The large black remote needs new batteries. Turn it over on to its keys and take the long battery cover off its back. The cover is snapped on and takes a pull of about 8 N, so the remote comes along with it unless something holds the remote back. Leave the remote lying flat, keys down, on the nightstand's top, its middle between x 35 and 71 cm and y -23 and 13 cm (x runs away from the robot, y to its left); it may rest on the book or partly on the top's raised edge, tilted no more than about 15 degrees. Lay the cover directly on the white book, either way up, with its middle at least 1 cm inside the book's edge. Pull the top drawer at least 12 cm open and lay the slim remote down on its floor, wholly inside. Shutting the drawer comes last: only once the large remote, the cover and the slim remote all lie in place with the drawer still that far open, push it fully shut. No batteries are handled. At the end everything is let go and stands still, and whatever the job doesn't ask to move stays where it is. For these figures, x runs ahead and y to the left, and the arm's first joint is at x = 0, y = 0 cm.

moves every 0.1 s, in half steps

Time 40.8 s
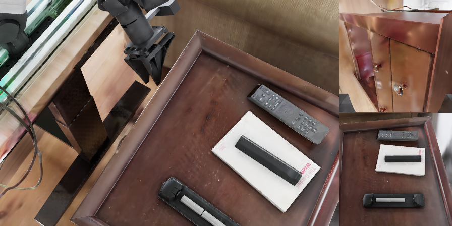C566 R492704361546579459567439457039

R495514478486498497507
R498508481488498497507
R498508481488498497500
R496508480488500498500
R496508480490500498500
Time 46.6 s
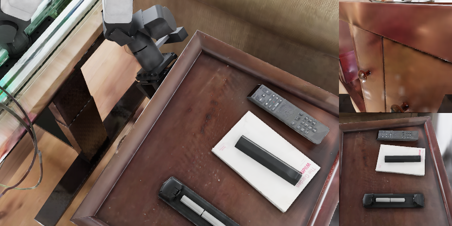C566 R499716351551572452563431464038

R508504503502498499494
R507502501502500499488
R501502502502500499488
R501502502502500499488
R497506503504500500488
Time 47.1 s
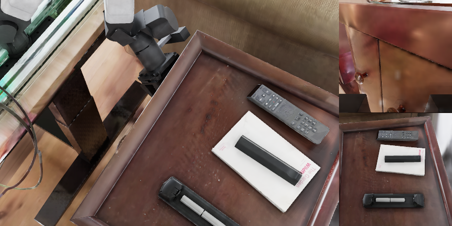C566 R500716351552571452562430465021

R497506503504498500494
R497506503504498500489
R497506503504500500494
R497506503504500500494
R478504514509498507494
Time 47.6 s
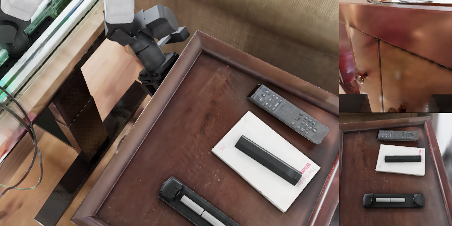C566 R500716351552571452562430465020

R459502526515496513504
R440502537522496521500
R424500546527496527500
R415500550530496528500
R413500551532496528500
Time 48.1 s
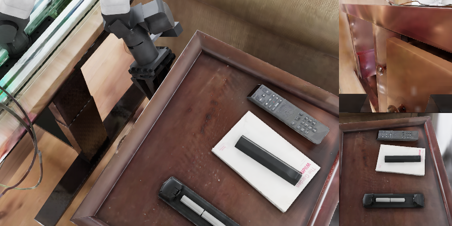C566 R493715355542581460572443460020

R436500539523498518500
R439500535522500516500
R439498535521500519500
R438498538523498518500
R450498530518498512500
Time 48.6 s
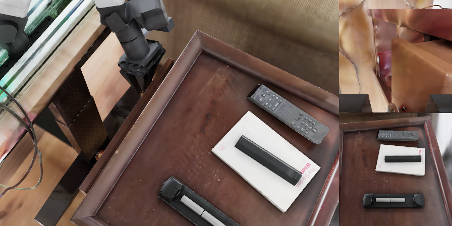C566 R485715360531591471579459454019

R451498528516498511500
R453498527515498513500
R451498528515498513500
R453500527514500511492
R453500527514500511495
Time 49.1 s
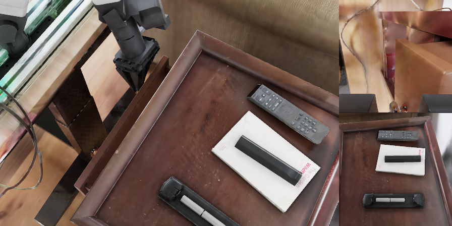C566 R482714362526594477581466453013

R451500528515500513493
R453500527514500511495
R460500524510500509495
R465500520509500505504
R467500519509500505500
